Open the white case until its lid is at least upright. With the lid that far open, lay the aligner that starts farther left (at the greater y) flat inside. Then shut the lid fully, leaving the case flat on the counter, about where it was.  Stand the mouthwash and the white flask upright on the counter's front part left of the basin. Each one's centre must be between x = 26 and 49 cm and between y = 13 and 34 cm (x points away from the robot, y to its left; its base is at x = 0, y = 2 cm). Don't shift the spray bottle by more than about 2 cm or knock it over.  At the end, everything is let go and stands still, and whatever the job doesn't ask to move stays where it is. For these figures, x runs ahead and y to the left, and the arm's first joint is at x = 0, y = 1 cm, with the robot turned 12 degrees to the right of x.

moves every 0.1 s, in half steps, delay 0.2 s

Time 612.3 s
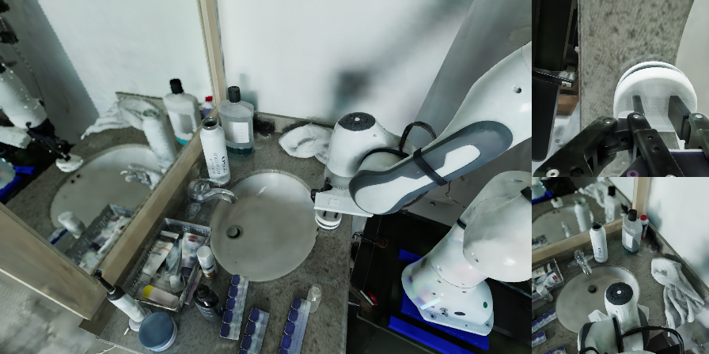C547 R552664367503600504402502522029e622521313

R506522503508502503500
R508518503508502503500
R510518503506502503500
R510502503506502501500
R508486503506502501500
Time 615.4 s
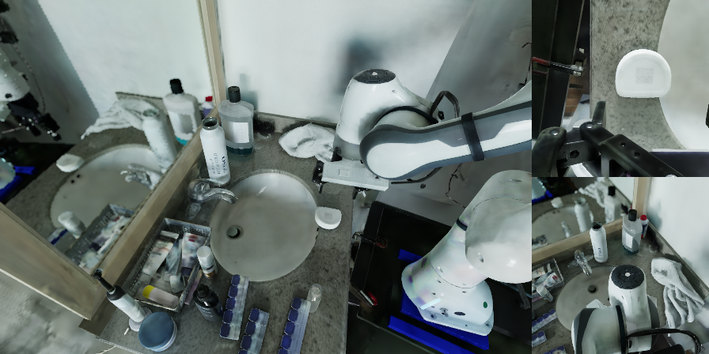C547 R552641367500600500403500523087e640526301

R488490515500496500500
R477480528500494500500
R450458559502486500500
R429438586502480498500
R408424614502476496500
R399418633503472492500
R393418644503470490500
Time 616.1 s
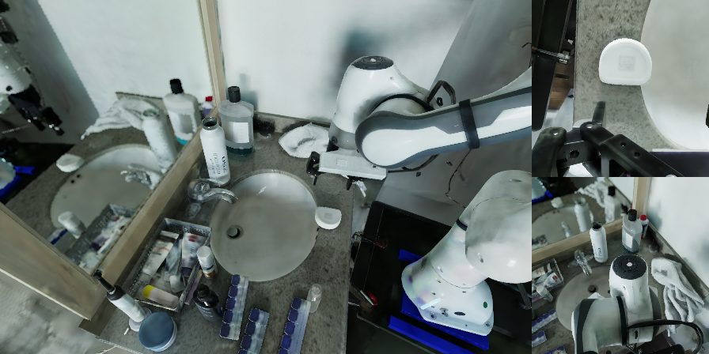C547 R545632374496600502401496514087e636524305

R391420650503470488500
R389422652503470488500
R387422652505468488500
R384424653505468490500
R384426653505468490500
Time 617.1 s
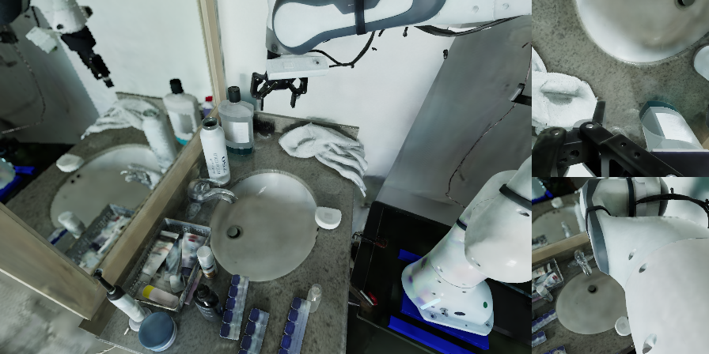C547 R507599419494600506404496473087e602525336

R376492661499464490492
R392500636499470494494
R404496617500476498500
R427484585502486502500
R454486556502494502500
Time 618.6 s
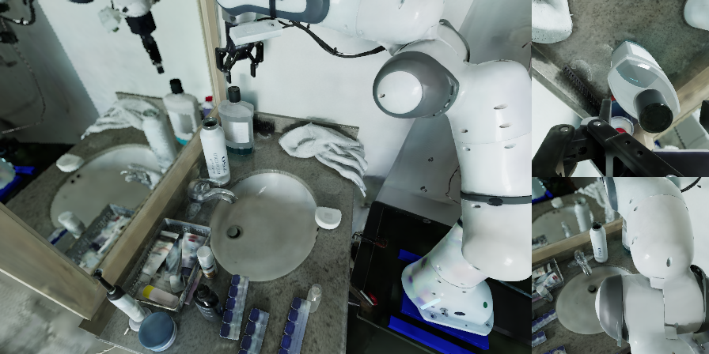C547 R484596448497600504413499450079e573550364

R504498498
R506500499
R504500498
R504500496
R504500496
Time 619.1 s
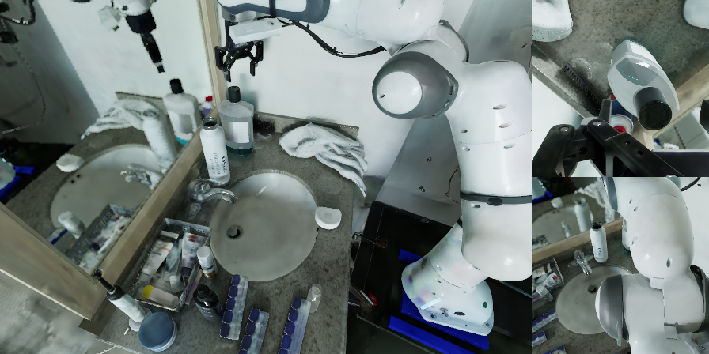C547 R484596448497600504413500450079e572550364

R502500496
R502500496
R502500496
R502500496
R502500496
R502500496
R502500496
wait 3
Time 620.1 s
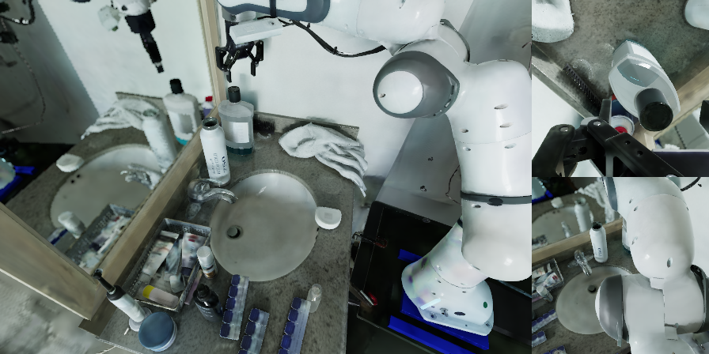C547 R485596447497600504413500450079e573550364

hold
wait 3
R491512509504500502500
R482524516508500503500
R467546527513500507500
R456564536517500510500
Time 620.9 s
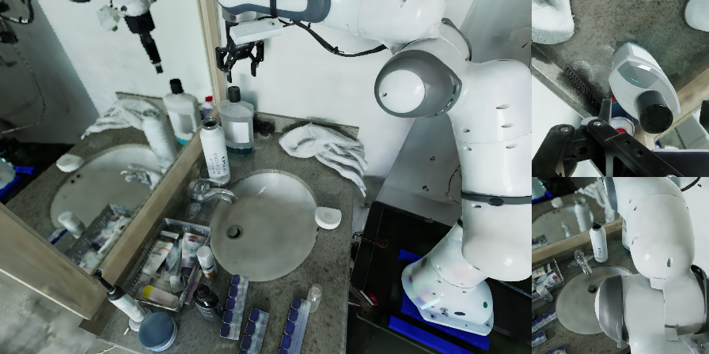C547 R485596447498600505413500450079e573549364

R460568534517500510500
R471564529515500508500
R482554524509500507500
R488544521506502505500
R492538517
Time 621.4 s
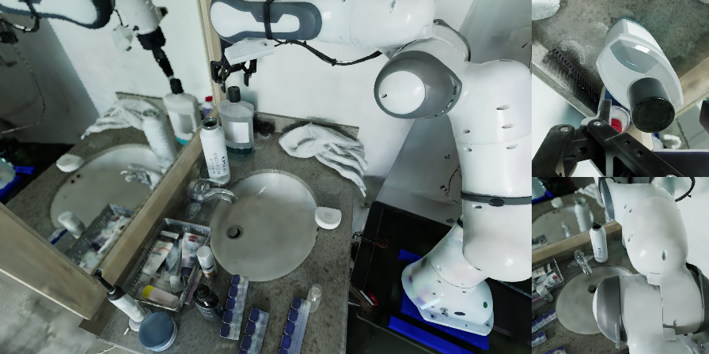C547 R478608452493599513414501449079e572549363

R494536520
R494526520
R494516518
R494508518
R494504518
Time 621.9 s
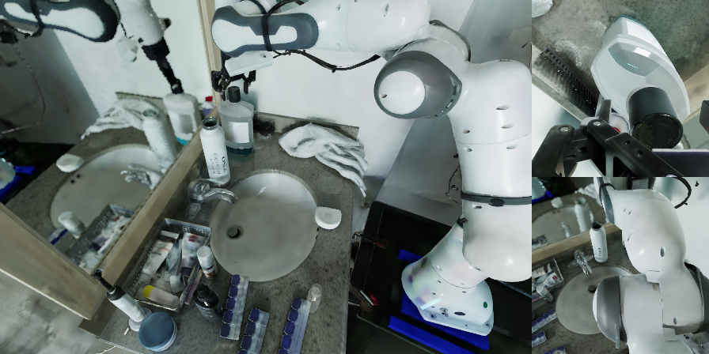C547 R478614452493599513414501450079e572549363

R494502518504500502460
R494502518504500502460
R494504516504500502460
R495504512502500502460
R495506508502500500464
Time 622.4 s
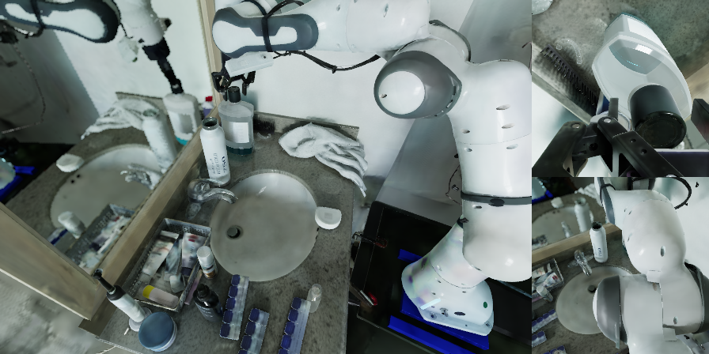C547 R477614454492599514413500450057e572549363

R496504504500500500474
R496502502500500500480
R496502502500500500480
R498486500500500500480
R498468498
R510434483
R521402466
R547376428
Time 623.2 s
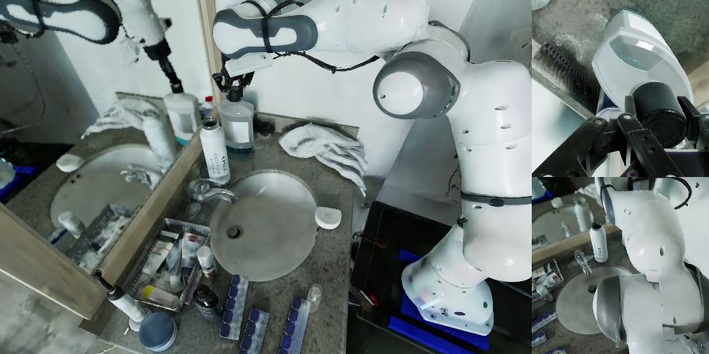C547 R477613455491598515413500450041e573548362

R573360393
R596368357496492498490
R615386330496482496490
R625410311496468496490
R626430301496454496490
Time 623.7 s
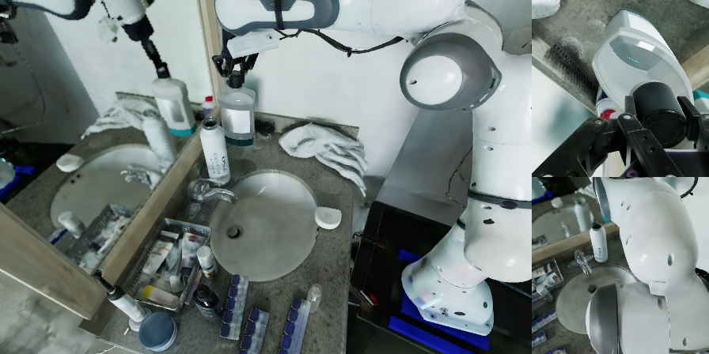C547 R482593442489598517415500448041e582537353

R617446292496446496490
R607454289496442498490
R591460286496440502490
R579462285496438502490
R571464286496438504490
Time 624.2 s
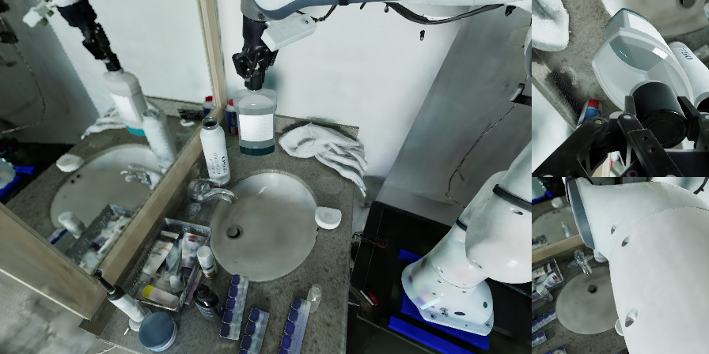C547 R498582411489599513434502425041e603523332

R565466285498438502490
R563466287498438502490
R561468289498440502490
R560468293496440502490
R562468295496440502490
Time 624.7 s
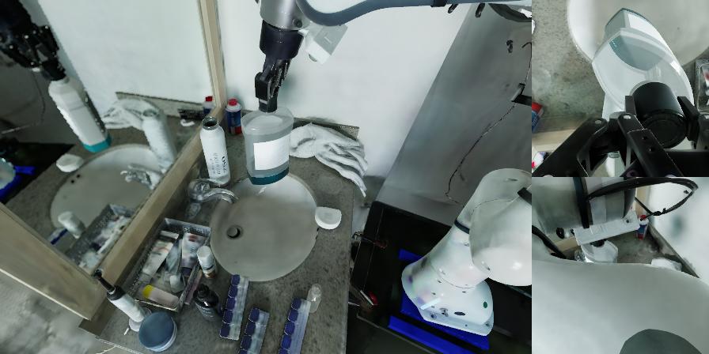C547 R506576375484599507465501406041e623521317

R562468299498438500490
R562468301498438500490
R562472301498438500490
R561474303498440502490
R563478305498440502490
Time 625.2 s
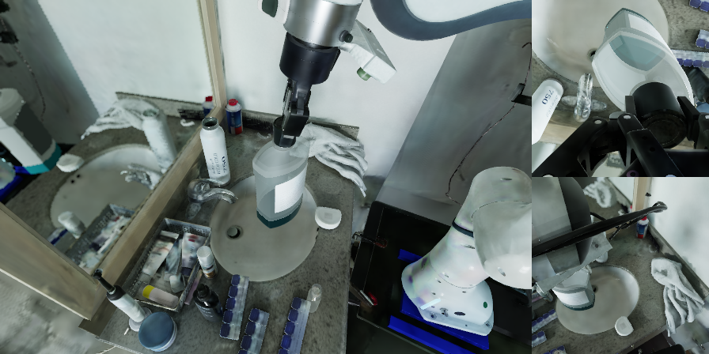C547 R513571340483599501501501400041e639524309

R563482305498440500490
R565490307498438500490
R565496307498438500490
R564514315498454498490
R564528323498472498490
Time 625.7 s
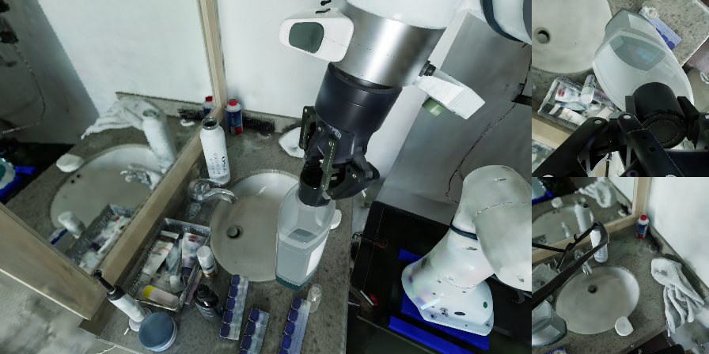C547 R521569304483598495537501407041e649528309

R559558353498484498490
R550582378498494500490
R536610419
R525628448
R518624476
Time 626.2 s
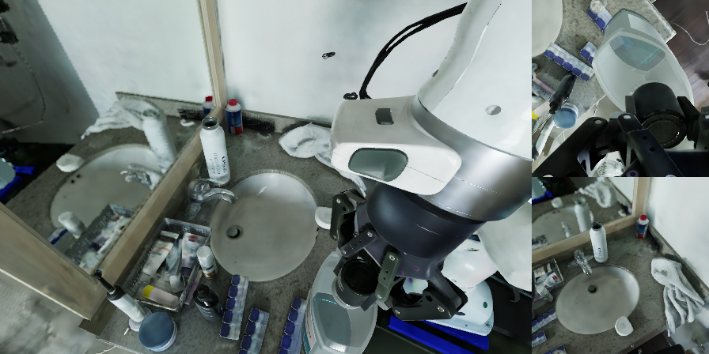C547 R529580278486599493549500413041e655530309

R513612491
R510584497
R509562495
R509534491
R507512489497498506490
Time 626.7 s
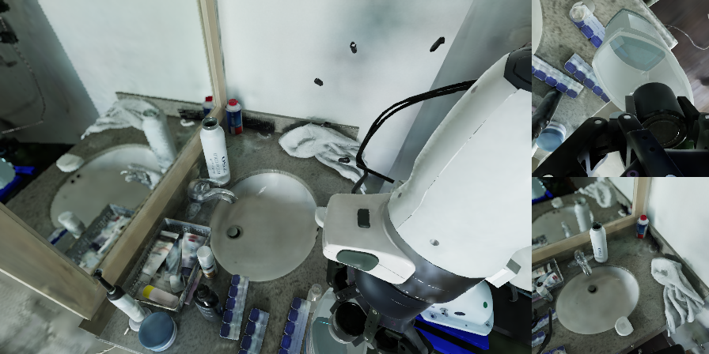C547 R531601277487599493548500412041e657531309

R507498487497498506490
R505492486497498506490
R505492486
R505494486
R505496488
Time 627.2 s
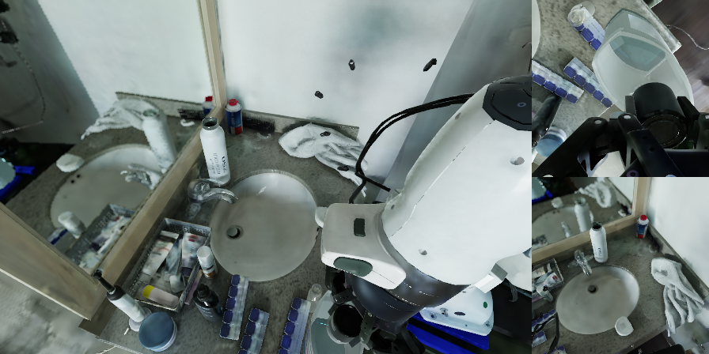C547 R531603277486599493548500412041e658532309

R505498494
hold
R498500504
R496500504
R496500504
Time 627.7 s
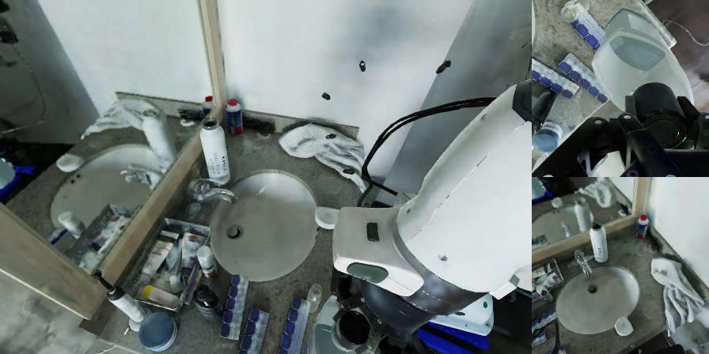C547 R532603275484598492549500413041e660533308

R496500504
hold
hold
hold
hold
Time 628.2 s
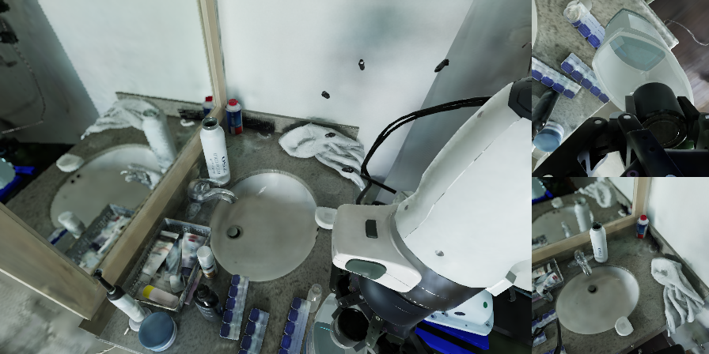C547 R532603276484598492548500412041e660533308

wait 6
R498496498
R498496498
R500510496
R502526496
R505544494
R504560496
R506560501
R508556503
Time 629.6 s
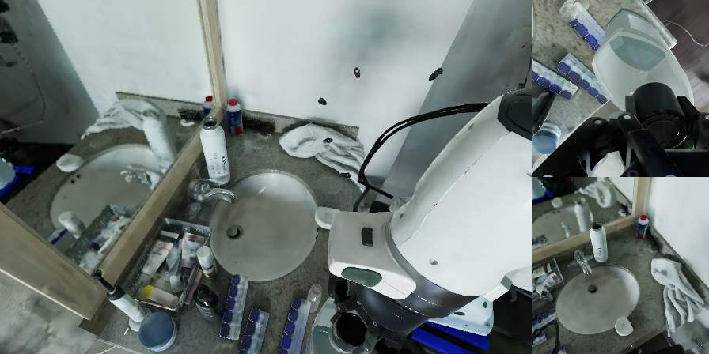C547 R531606274485599491549500413041e659532308

R508546503
R508542501
R508530501
R508522501
R510514501500500502530
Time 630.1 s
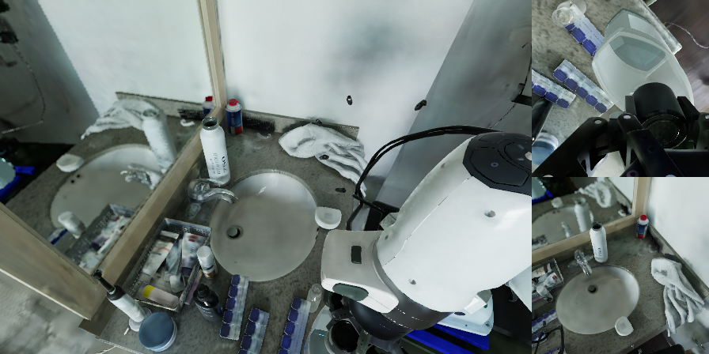C547 R531614274485599492548500412041e657532307

R510510501500500502530
R510510499500498502530
R508510499500498502529
R512490501500500500520
R512470503500500500511
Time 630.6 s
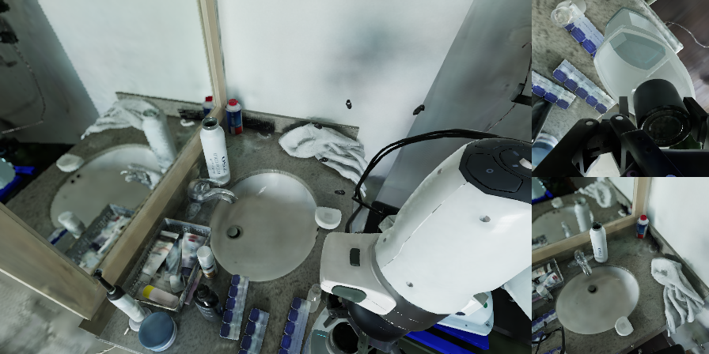C547 R531614274485598492548500412060e658532307

R511430507
R513396507
R510386523500504496500
R504390543503508494500
R489424589505522490500
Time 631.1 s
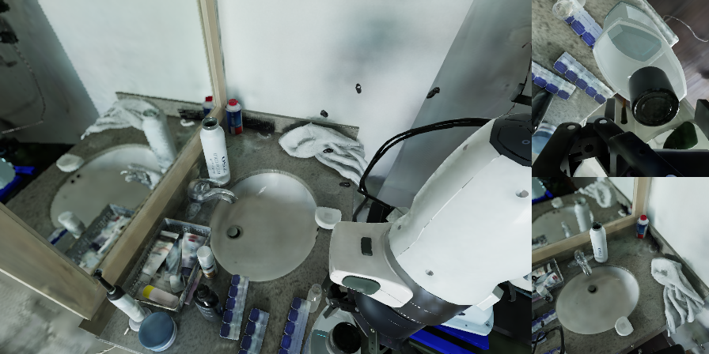C547 R531604273482598489548499412072e660533308

R475454628507536489500
R460478663507550487500
R454488682508556485500
R451492688506558484500
R449492688504560482500
